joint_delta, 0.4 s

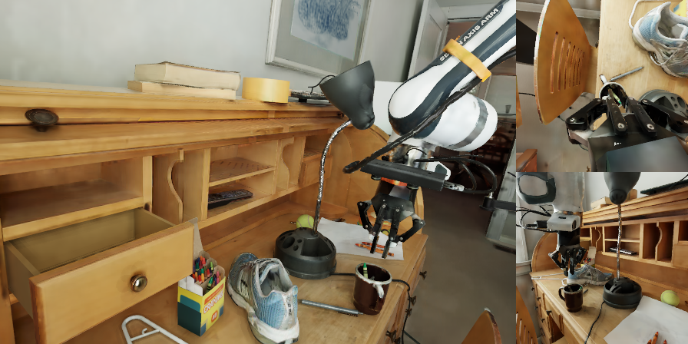R joints -39 4 14 -140 20 139 50, 437 -156 148, 3 24 -97, 100 -1 2, 16. Camera 358 469 436, 51 -82 -25, -83 -55 9

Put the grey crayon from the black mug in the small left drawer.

R491518490522493486520501
